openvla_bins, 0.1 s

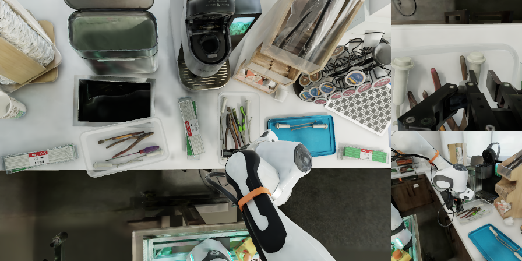R 115 84 879, -43 4 90, -90 -7 -42, 21. Camera 891, 16 -6 -98

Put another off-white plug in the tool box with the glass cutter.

128 128 128 128 128 128 85
